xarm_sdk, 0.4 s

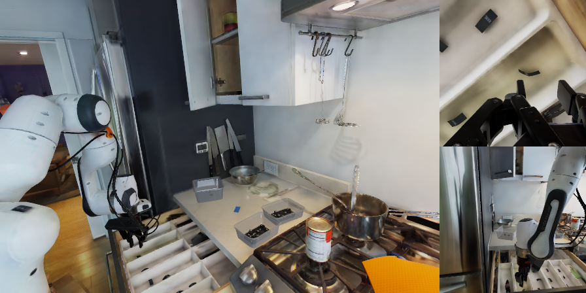R 401 303 -75, -3 1 -100, -51 86 2, 42. Camera 6 -579 580, 75 62 -25, 62 -78 -9
arm.set_servo_cartesian([400.6, 302.7, -75.0, 178.6, -1.0, -149.3])
arm.set_gripper_position(407)

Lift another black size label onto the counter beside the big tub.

arm.set_servo_cartesian([401.2, 297.2, -92.2, 179.6, 0.0, -150.4])
arm.set_gripper_position(406)
